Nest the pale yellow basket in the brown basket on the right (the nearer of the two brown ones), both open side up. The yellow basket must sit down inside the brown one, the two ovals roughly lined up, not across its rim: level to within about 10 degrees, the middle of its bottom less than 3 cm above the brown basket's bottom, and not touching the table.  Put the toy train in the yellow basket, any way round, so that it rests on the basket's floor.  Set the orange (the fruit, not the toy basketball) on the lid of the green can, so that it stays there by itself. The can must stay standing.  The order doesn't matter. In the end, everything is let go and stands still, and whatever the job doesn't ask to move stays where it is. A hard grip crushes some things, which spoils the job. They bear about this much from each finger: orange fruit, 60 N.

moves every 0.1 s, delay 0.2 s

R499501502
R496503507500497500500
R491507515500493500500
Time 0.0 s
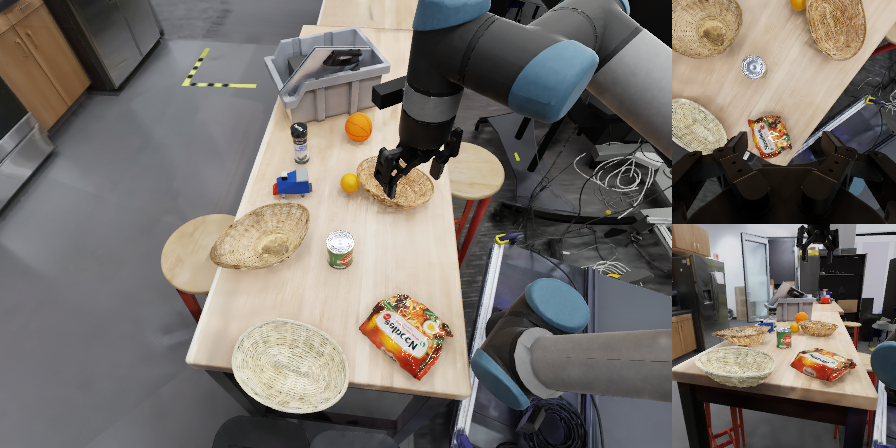C552 R532616358502600501589498546085

R485512523500489500500
R481517531499487500500
R479522538499484500500
R478526544499481500500
R477530548499479500500
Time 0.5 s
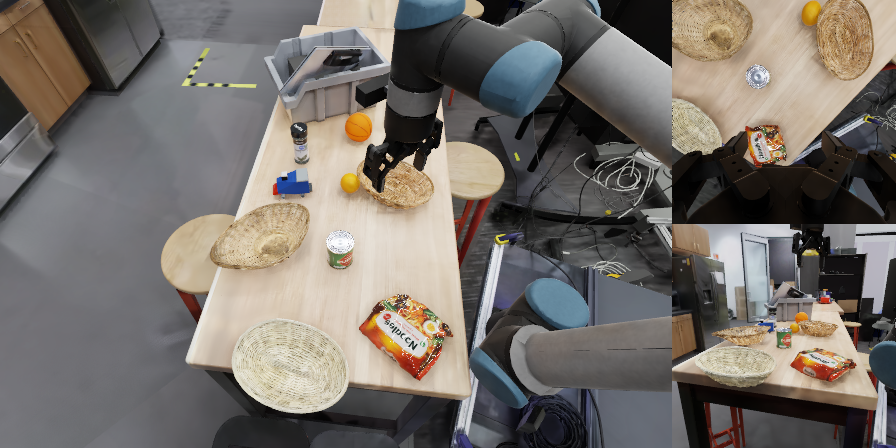C552 R526621369501600501580499560085

R477534551499478499500
R479539553499477499500
R481542555499476500500
R483544555499475500500
R486546554499475500500
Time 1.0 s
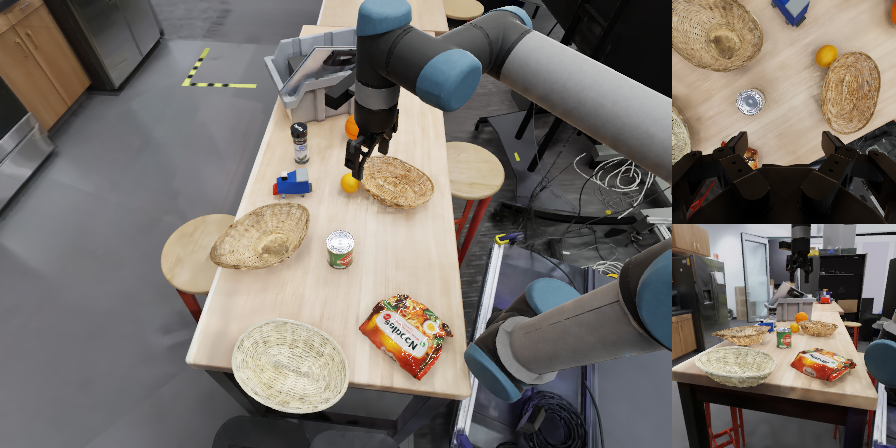C552 R515635392501600501554499584085

R489547552499476500500
R492548550499477500500
R494547546499478500500
R497545541499480499500
R499542536499482499500
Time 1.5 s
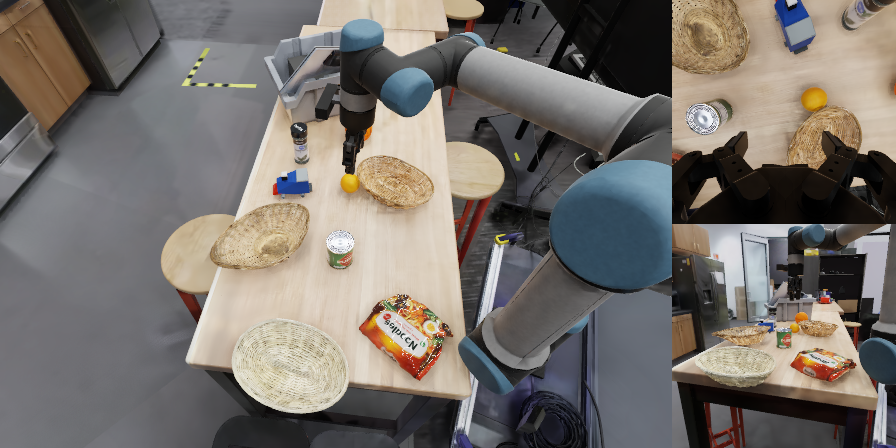C552 R510655416500600501519499598085

R500537530499484499500
R501531525499487500500
R502524518499491500500
R502516510500495500500
R502509503
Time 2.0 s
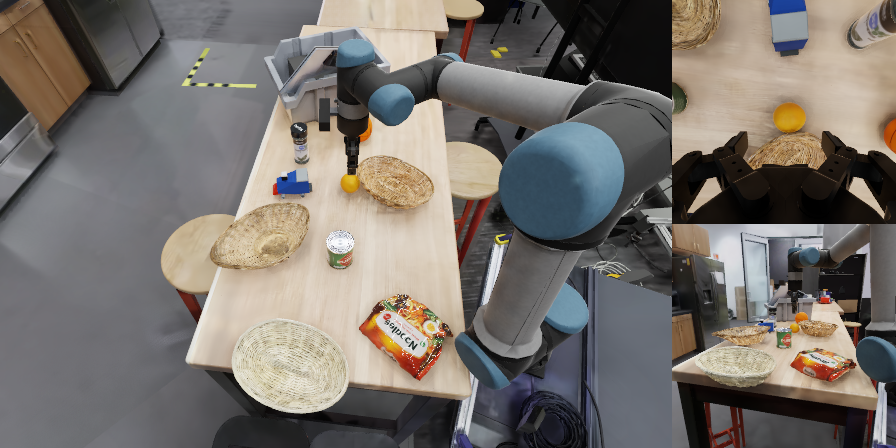C552 R509669429500600500496500600085

R502504500
R501503499
R501503499
R501503499
R501503499
R501502499
hold
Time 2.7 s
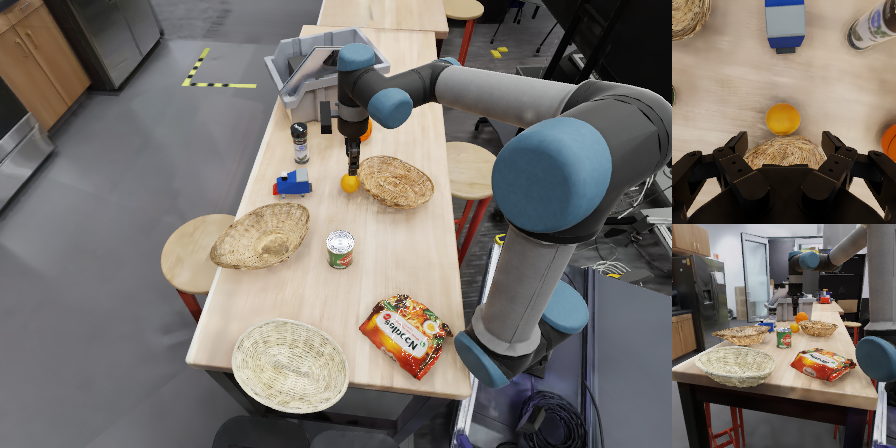C552 R509671430500600500494500600085

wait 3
R500506500
R500512500
R500517499
R500517499
R500515499
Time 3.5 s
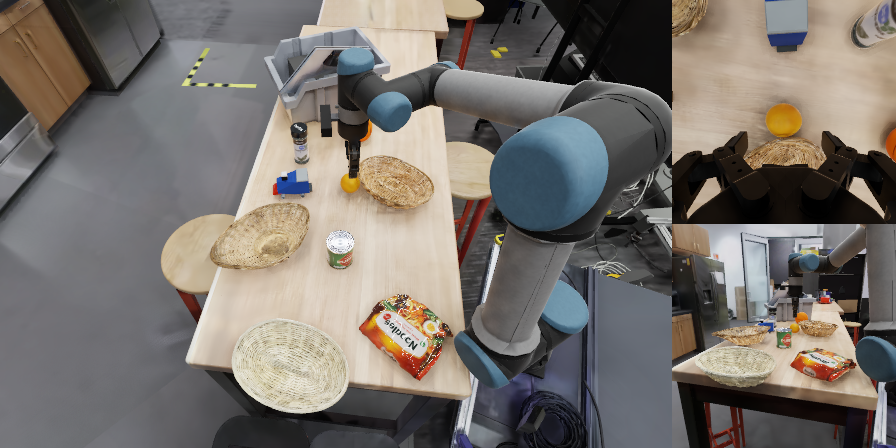C552 R509674430500600500494500600085

R499513500
R499512500
R499512500
R499511500
R499510500
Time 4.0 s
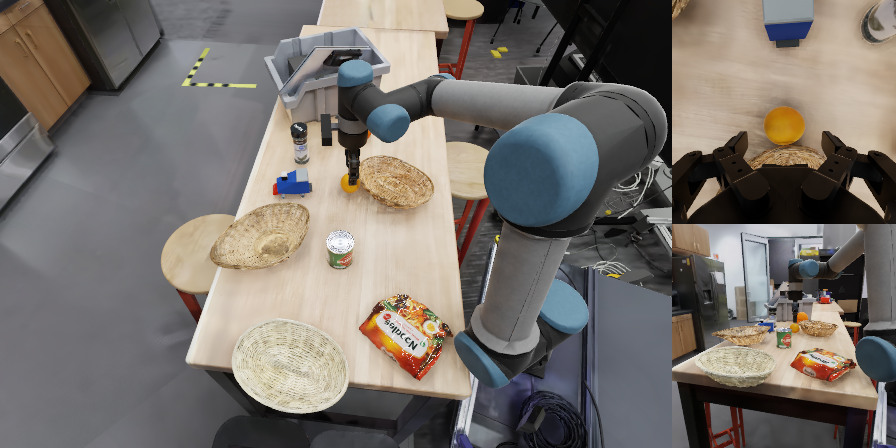C552 R510681430500600500494500600085

R499509500
R499508499
R499507500
R499507500
R499506500
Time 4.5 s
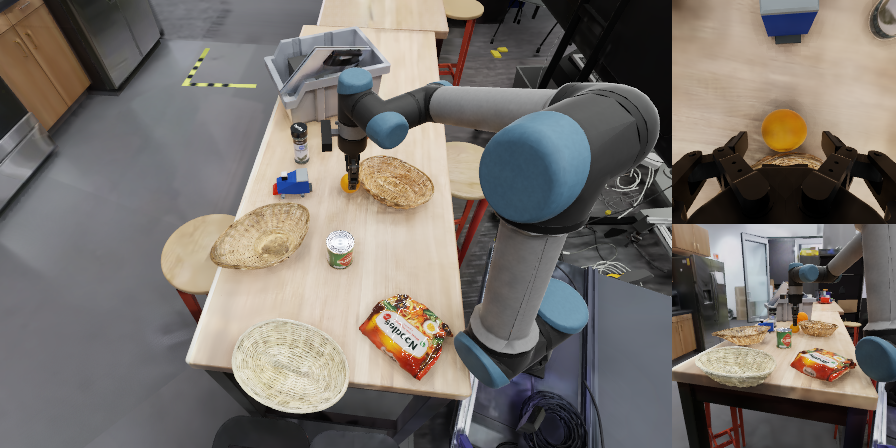C552 R509685430500600500494500600085

R499505499
R499504500
R499504500
R499504500
R500504499
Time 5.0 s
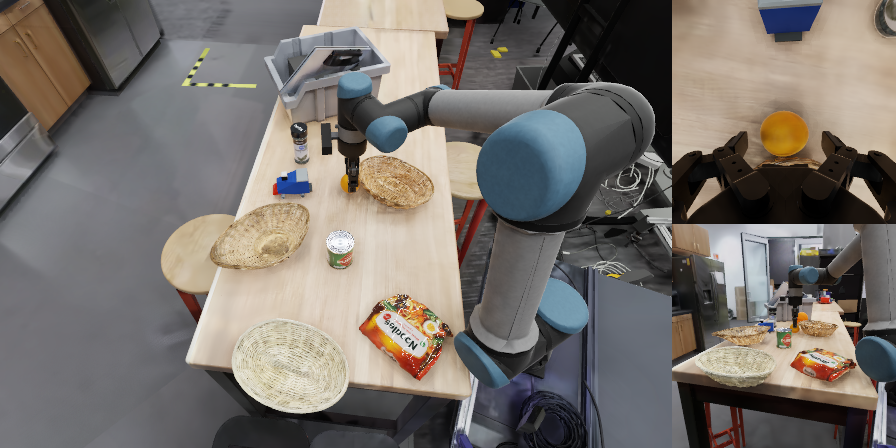C552 R509687430500600500494500600085

R500504500
R499503500
R499503500
R499503500
R500503500
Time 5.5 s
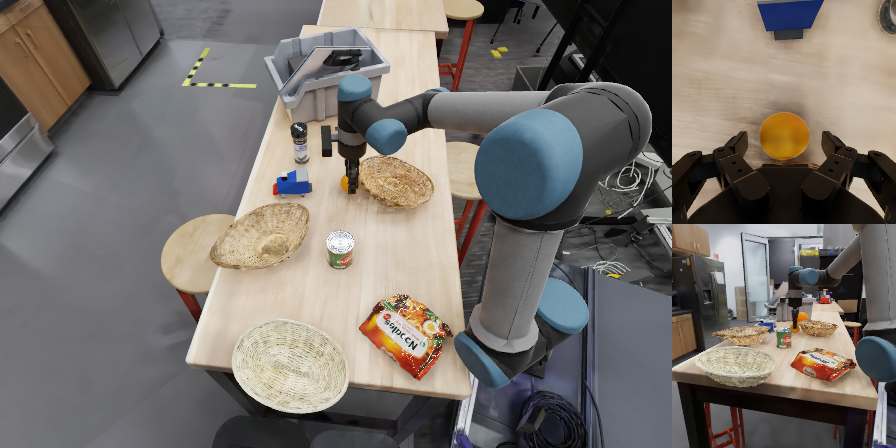C552 R509688430500600500494500600085

R499502500
R499502500
R499503500
R499503500
R500503500
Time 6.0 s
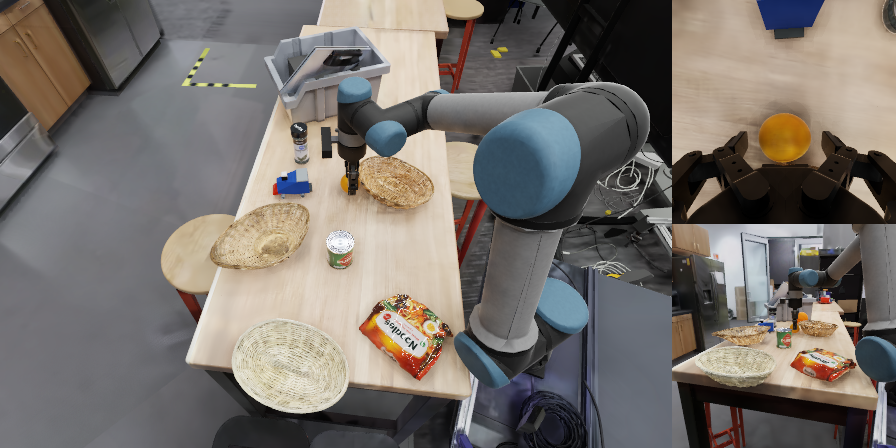C552 R509690430500600500494500600085

R499502500
hold
hold
hold
hold
